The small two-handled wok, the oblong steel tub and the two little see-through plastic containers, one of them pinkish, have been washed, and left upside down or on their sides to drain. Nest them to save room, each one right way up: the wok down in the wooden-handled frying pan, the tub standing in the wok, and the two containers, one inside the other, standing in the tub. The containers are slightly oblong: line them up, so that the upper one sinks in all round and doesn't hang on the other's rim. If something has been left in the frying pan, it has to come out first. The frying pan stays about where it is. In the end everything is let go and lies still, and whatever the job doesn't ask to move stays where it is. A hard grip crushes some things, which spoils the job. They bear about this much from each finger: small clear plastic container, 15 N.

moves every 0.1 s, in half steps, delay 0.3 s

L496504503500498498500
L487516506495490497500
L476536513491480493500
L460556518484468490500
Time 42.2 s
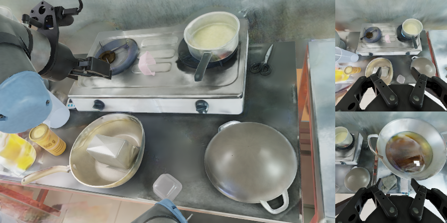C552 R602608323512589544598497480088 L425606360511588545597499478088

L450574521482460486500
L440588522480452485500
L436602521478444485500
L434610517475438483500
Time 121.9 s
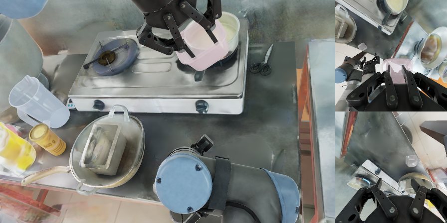C552 R465656323487587547422520441087 L493579335531595504591470528037

R426606506458490488500
R441590508464492491500
R458570506473496494500
R475544506483498496500
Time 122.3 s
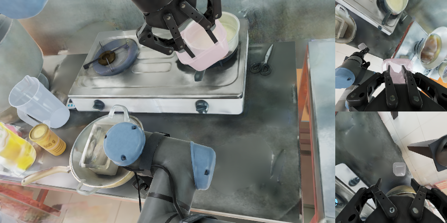C552 R447677323497599516430509429087 L493579335531595504591470528037

R490520501492498499500
R496504501
hold
hold
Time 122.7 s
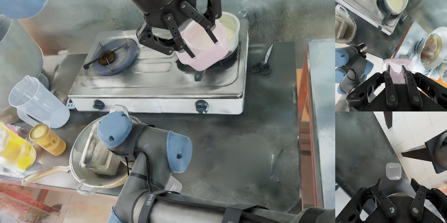C552 R439689324500600500433501426087 L493579335531595504591470528037

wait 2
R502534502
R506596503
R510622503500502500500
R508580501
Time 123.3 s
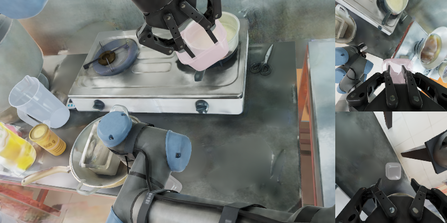C552 R439689325500600500433500426087 L493579335531595504591470528037

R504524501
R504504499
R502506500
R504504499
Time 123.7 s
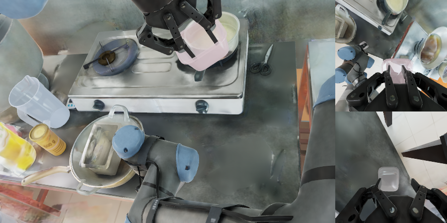C552 R440705325500600500432500426088 L493579335531595504591470528037

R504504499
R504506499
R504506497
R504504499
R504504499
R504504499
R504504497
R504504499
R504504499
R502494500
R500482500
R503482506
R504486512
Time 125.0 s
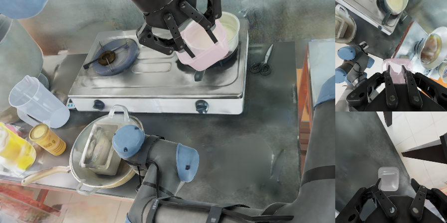C552 R440705325500600500432500426088 L493579335531595504591470528037

R508496513
R508496513
R506496511
R505498509
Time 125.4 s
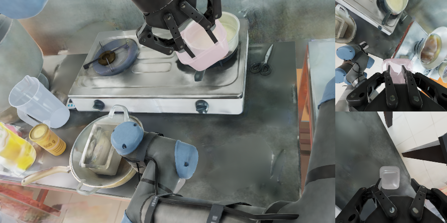C552 R441703326500600500432500426087 L493579335531595504591470528037

R503500508
R503504508
R503504508
R503504506
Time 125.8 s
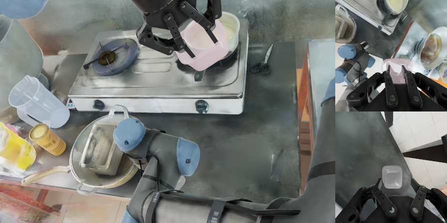C552 R442702328500600500432500426087 L493579335531595504591470528037

R503504506
R503504504
R503504504
R503504504
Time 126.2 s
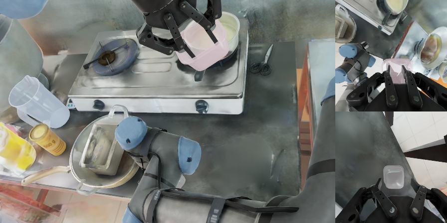C552 R442703329500600500432500426087 L493579335531595504591470528037

R503504504
R503504504
R502506502
R502506500
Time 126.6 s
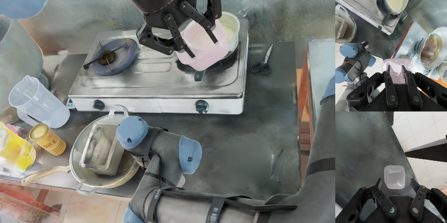C552 R443704330500600500432500426087 L493579335531595504591470528037

R500508500
R500506500
R500508500
hold
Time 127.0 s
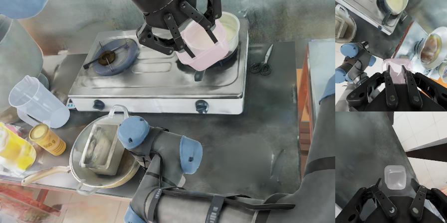C552 R443704330500600500432500426087 L493579335531595504591470528037

hold
hold
hold
hold
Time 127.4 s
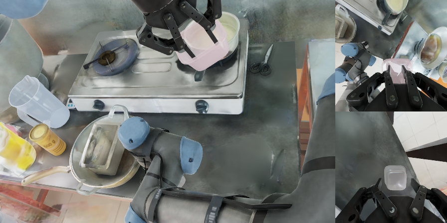C552 R443705330500600500432500426087 L493579335531595504591470528037

R500500500500500500476
R502502500500498500476
R502500500500498500478
R500500500500500500495
hold
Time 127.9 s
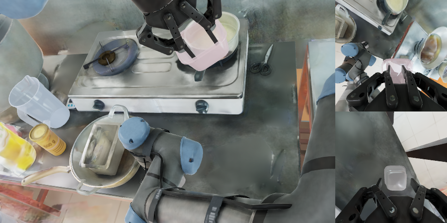C552 R443705330500600500432500426077 L493579335531595504591470528037

hold
hold
hold
R500502500
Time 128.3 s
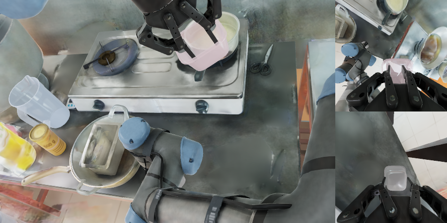C552 R443705330500600500432500426064 L493579335531595504591470528037

R500504500
R500506500
R500508500
R502508500
R502508500
R502506500
R500508500
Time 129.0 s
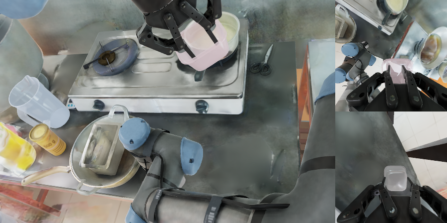C552 R443706330500600500433500426064 L493579335531595504591470528037

R502508498
R502508498
R502506498
R500506500
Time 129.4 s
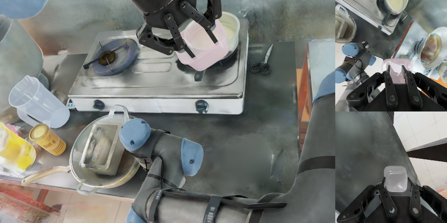C552 R443707330500600500433500426064 L493579335531595504591470528037

R500506500
R500504500
R502502498
R502502498
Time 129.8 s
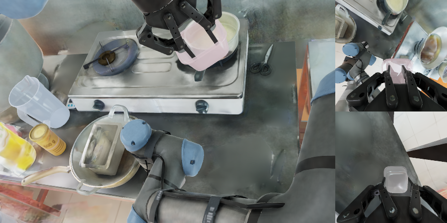C552 R443708330500600500433500426064 L493579335531595504591470528037

hold
R500470500
R500414500
R498386500
R498422500
R500474500
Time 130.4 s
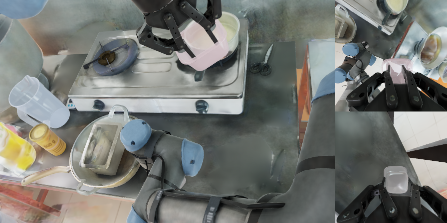C552 R443706330501600499433500426064 L493579335531595504591470528037

hold
hold
hold
hold
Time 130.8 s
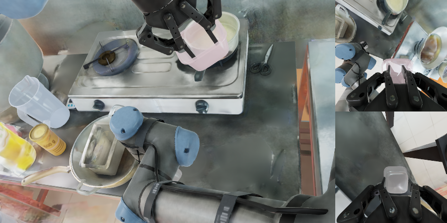C552 R443694330500600500433500426064 L493579335531595504591470528037

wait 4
R498500502502500502500
R497500506503500506500
R494500513506502511500
R491500519508502517500
R491498525513504522500
R492494531516504528500
R497488535517506532500
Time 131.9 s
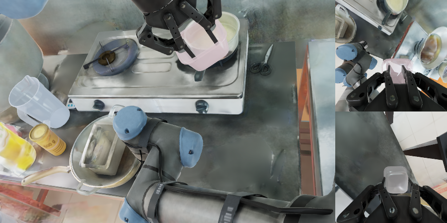C552 R442694332495600502432498427064 L493579335531595504591470528037

R499482534517506534500
R503474534519506534500
R508466531519506536500
R516460530521506535500
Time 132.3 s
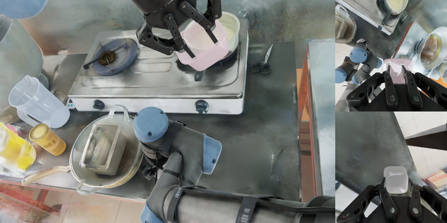C552 R441693337480597511431494428064 L493579335531595504591470528037

R522456525521506535500
R525452521521506533500
R530450516518506532500
R532450512516506530500
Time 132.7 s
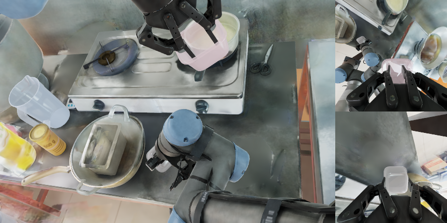C552 R443686343457587525431486429064 L493579335531595504591470528037

R531454508516506526500
R527460506513504520500
R523470503510502515500
R514482502505502509500
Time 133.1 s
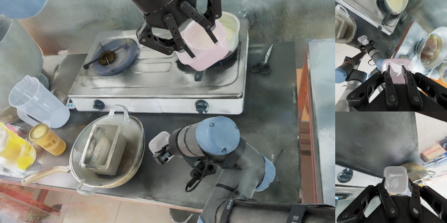C552 R448677346442573537431481430064 L493579335531595504591470528037

R506492499
hold
hold
hold
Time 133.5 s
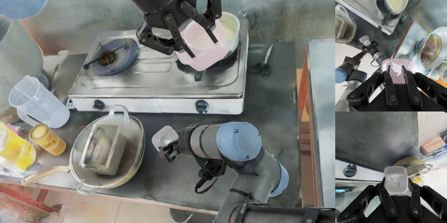C552 R452672346436565542432478430064 L493579335531595504591470528037

hold
R499498504500500502500
R491490511501504508500
R479476521500508516500
R468462531500514526500
R461448540501516534500
R460438546500520542500
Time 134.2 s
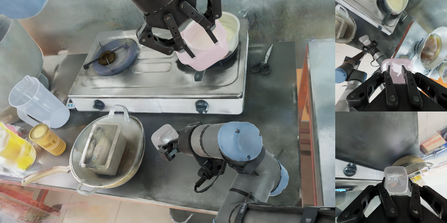C552 R451671347435564542432477430064 L493579335531595504591470528037

R458430550499522551500
R461424552496522557500
R467418551497520563500
R476416546495518567500
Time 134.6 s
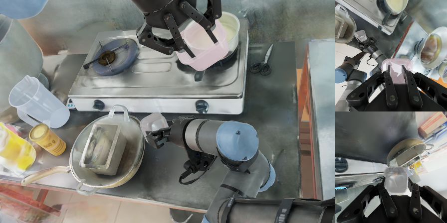C552 R444660354427546551432460438064 L493579335531595504591470528037

R487416540496516571500
R499420534494512574500
R512426527494506575500
R523434519492502576500
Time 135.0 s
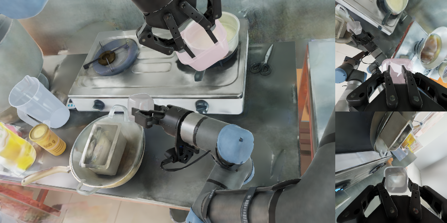C552 R438644363421516559447433448064 L493579335531595504591470528037

R534444510494498575500
R541454502496496573500
R548468495497492569500
R552478493497488565500
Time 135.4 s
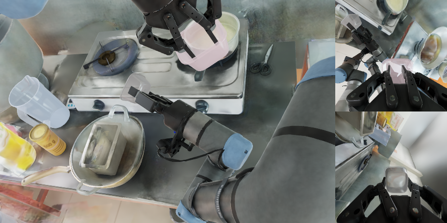C552 R440630367424480562483414452064 L493579335531595504591470528037

R553486489500486559500
R553494487501486552500
R548500485502488544500
R541506488501490534500
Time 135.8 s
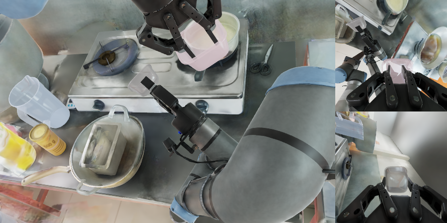C552 R449624366437450559524414454064 L493579335531595504591470528037

R531506490502492526500
R520506495500494514500
R508504499501498506500
R502504502
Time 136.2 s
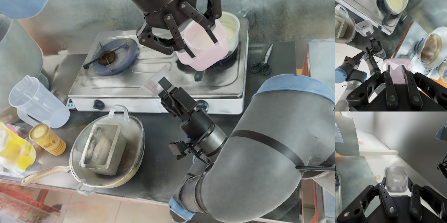C552 R457623364448434554550425456064 L493579335531595504591470528037

hold
hold
hold
hold
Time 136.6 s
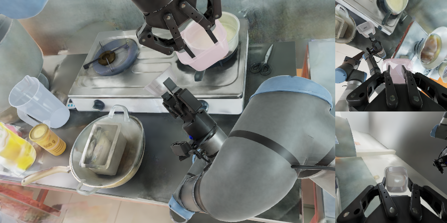C552 R459623363450431553554428457064 L493579335531595504591470528037

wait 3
L492510513494498501500
L469540553476488505500
L435578600452478507500
L397608635430466506500
